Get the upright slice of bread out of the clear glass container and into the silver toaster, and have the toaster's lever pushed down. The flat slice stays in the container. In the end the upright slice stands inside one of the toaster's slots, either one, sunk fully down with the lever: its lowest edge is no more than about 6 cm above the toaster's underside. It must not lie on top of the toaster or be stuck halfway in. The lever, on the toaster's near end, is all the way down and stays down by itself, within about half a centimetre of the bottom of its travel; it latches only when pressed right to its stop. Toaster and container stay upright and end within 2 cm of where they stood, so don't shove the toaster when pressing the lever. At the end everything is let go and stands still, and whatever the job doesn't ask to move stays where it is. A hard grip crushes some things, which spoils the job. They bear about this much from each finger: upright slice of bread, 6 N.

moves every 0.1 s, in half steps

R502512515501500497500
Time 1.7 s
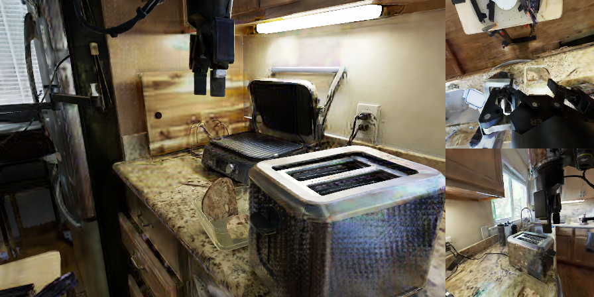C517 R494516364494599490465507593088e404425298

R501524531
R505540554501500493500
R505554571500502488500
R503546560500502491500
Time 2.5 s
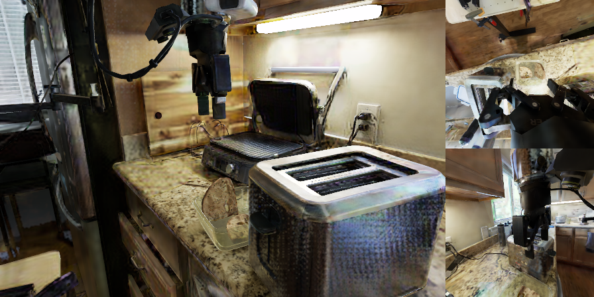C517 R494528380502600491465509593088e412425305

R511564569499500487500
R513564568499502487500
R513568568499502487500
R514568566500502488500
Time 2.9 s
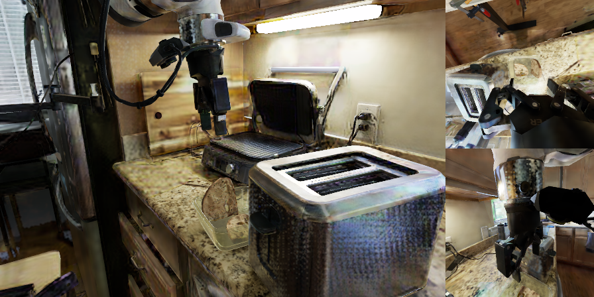C517 R495538389508599491465511593088e418426310

R514564563500502488500
R514544550500502491500
R515538540501502493500
R516534532501502493500
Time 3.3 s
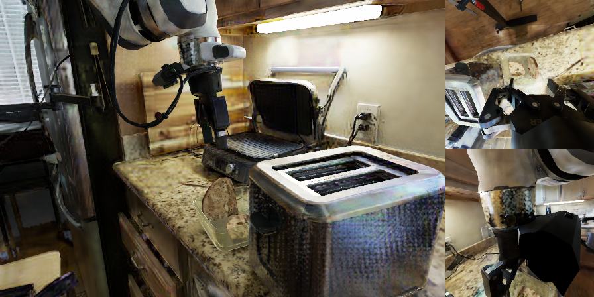C517 R496547395512599491465513593088e425427315

R517532527501502493500
R514530524502502495500
R511524524
R512520521502500495500
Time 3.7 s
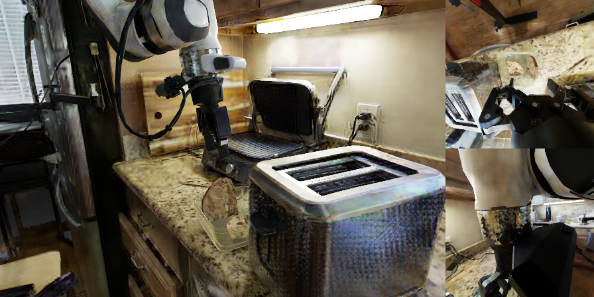C517 R497552396513599491466513593088e428428317

R511516519
R511516519
R509516520
R508512518502502495500
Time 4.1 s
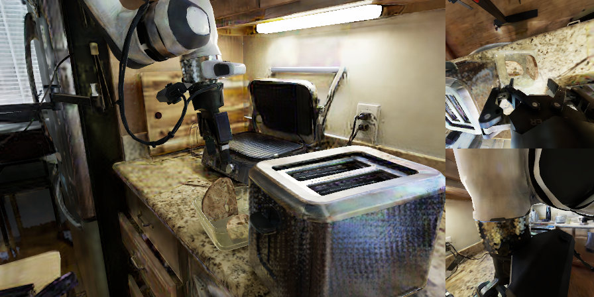C517 R497554397514599491466514593088e430429318

R509506516
R508502514
R507498512
R507498512
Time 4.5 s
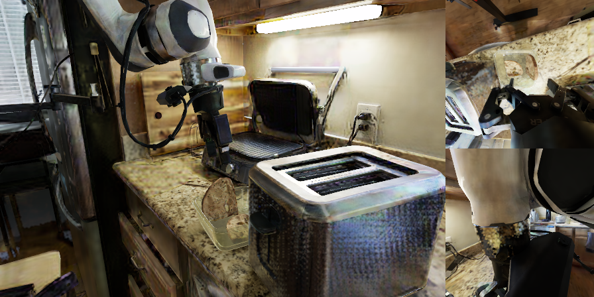C517 R497555398515598491466514593088e431429319

R507496512
R506498510
R504500507
R504500503
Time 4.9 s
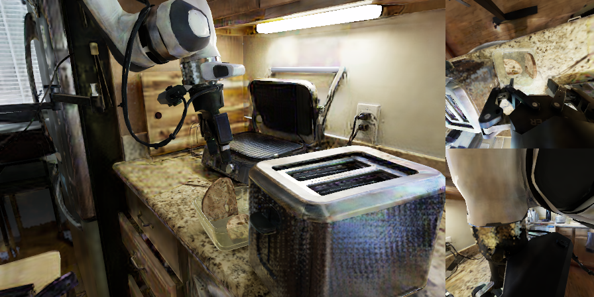C517 R498555399516598491467514593088e431429319

hold
hold
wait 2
R503518496500496500500
R504538495498494501500
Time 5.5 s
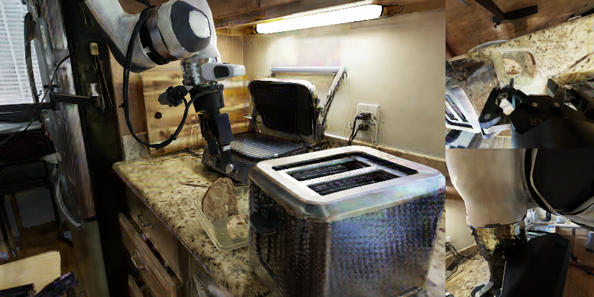C517 R498556400516598491466514593088e432430320

R504552495498492501500
R503558494499492503500
R503552494501492502500
R501542493
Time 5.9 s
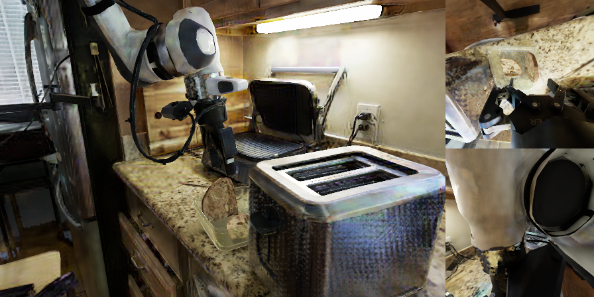C517 R500563400516598492462514592088e437432322

R500532491
R499524489
R499520489
R499520489
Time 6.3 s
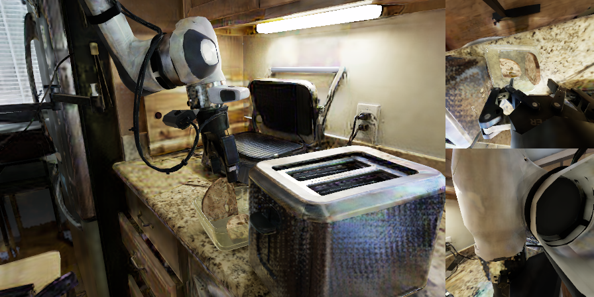C517 R500567400516598492461514591088e439433324

R496520489
R496520489
R494514490500500500460
R495508491500500500460
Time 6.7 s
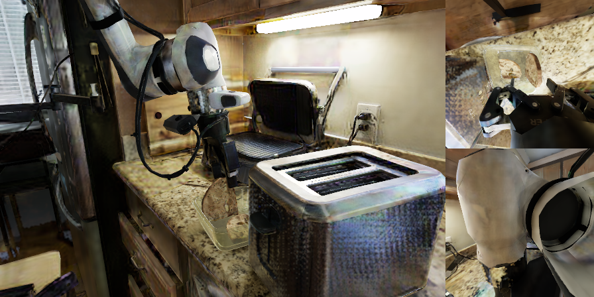C517 R500570399516598492461514591080e441434324

R495502491500500500460
R496500493500500500460
R496500493500500500460
R496500493500500500460
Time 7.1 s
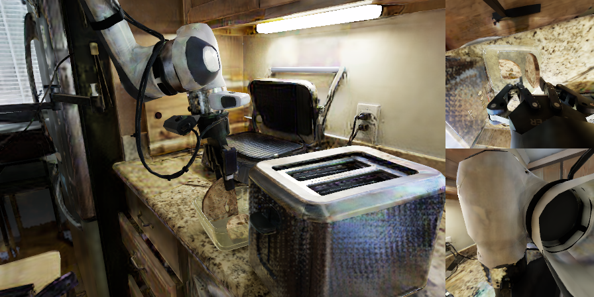C517 R500570399516598492461514591042e441434324

R496500493500500500462
R496500493500500500472
R497498495500500500481
R497496495500500500491
